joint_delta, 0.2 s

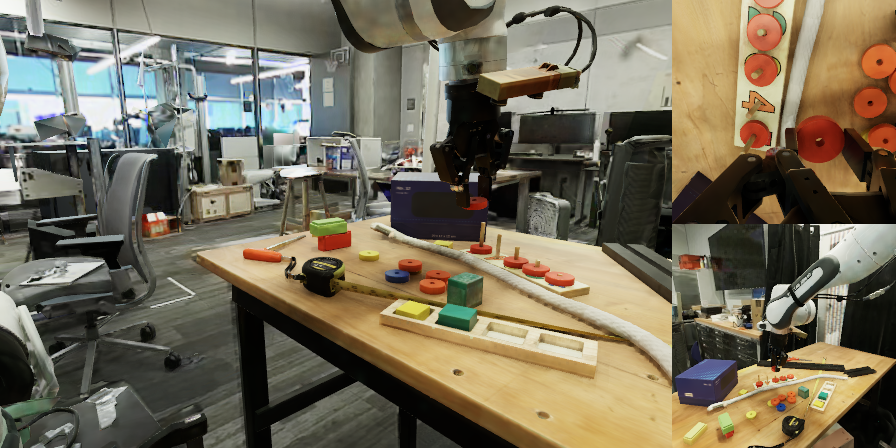R joints 17 11 -13 -117 4 137 -74, 624 51 122, 17 1 -99, -96 24 -16, 35. Camera 58 -288 220, 64 74 -21, 75 -66 -1

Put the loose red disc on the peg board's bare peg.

R495507503454537663505465
